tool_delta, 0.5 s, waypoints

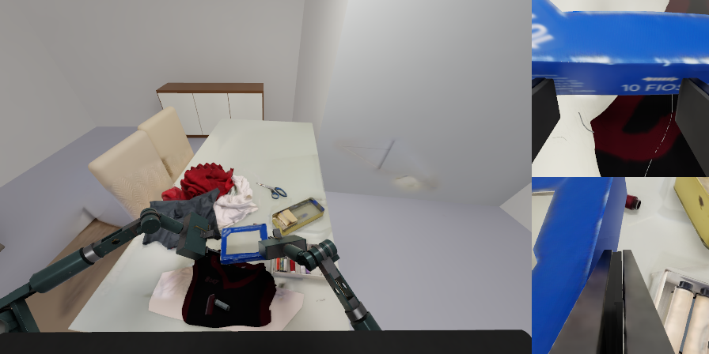R 24 685 393, -32 71 63, 94 18 28, 0. L -194 688 371, 60 80 8, 14 -1 -99, 60. Base. Camera 780, 0 66 76, 100 0 0

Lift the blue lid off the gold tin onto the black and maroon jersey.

R484476497498501503500 L479511490498500503499
